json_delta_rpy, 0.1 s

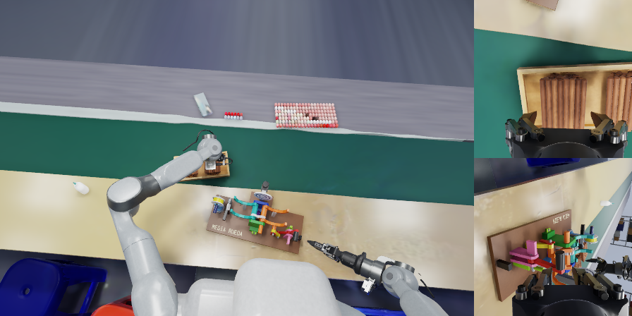R 253 -248 191, 40 78 -49, 8 50 86, 34. L 629 192 71, 26 5 -97, -16 99 1, 88. Camera 69 37 1256, 44 2 -90, 8 -100 1

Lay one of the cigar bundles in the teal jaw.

{"right": {"grip": 0.39}, "left": {"position": {"x": 0.5, "y": -1.3, "z": -3.3}, "rotation": {"roll": -0.1, "pitch": 0.2, "yaw": 0.0}, "grip": 1.00}}
